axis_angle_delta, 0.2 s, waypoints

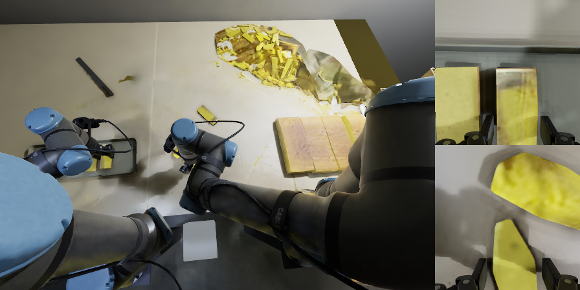R 340 74 12, -1 0 -100, 83 -56 -1, 59. L 392 448 23, 0 0 -100, 4 -100 0, 51. Camera 130 20 765, 36 -7 -93, -8 -100 4

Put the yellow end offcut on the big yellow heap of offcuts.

right position: 0.1 0.1 0.8; rotation: 0.11 -0.99 0.02 0.6; gripper: 2.0
left position: 0.0 -0.1 1.8; gripper: 5.0
